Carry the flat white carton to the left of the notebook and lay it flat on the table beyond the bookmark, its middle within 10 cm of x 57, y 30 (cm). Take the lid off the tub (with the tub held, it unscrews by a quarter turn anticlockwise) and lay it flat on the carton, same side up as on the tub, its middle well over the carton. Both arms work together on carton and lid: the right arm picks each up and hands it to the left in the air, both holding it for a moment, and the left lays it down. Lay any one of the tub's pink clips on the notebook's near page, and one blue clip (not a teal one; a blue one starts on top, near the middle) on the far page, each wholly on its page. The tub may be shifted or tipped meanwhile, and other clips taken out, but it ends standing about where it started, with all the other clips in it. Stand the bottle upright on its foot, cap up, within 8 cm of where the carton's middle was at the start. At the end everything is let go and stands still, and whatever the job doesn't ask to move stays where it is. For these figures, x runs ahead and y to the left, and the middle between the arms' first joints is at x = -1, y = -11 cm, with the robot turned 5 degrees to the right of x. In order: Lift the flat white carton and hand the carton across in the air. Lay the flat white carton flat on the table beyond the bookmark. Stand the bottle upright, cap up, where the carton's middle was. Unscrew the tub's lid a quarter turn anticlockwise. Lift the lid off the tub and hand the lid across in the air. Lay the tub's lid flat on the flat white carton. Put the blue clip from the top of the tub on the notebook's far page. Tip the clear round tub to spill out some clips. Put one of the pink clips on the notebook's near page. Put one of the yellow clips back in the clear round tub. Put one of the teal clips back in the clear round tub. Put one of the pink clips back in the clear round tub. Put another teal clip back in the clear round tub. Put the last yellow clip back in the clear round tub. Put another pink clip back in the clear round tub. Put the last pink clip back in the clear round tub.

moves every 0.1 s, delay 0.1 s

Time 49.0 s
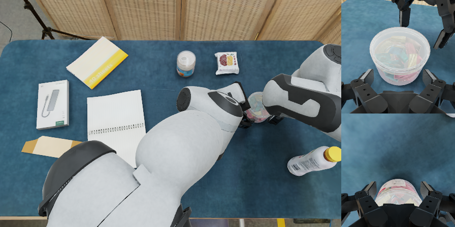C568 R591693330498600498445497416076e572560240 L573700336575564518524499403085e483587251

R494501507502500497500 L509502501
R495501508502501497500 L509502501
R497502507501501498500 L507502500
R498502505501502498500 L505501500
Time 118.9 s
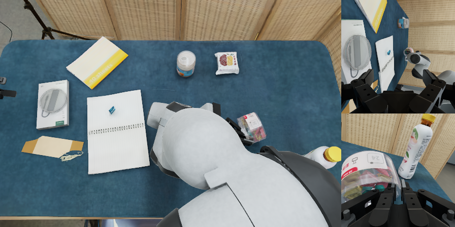C568 R565688303595524481489469405008e522575248 L372668342597526501526403501085e380608262

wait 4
R500499498501500498492
R500500498501500497492
R499500498502500495492
R499502499502500494492
R499503499502500495492
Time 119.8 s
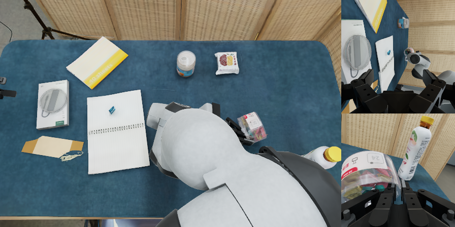C568 R564686303596522481488471405008e522575248 L372668342597526501526403501085e380608262

R500505500501500496492
R500506501501500497492
R501506502
R501505503
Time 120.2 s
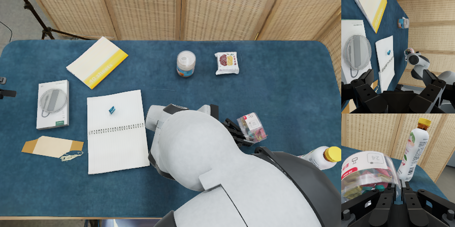C568 R564686302596520482488471405008e521576248 L372668342597526501526403501085e380608262

R500505503
R499504503
R499502503
R499501502
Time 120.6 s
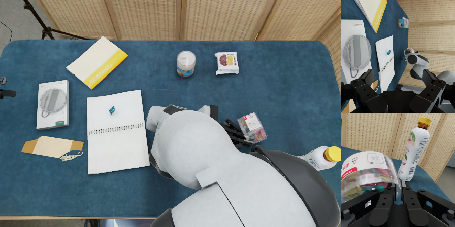C568 R565688303597519482488472405008e520577248 L372668342597526501526403501085e380608262

hold
hold
hold
hold
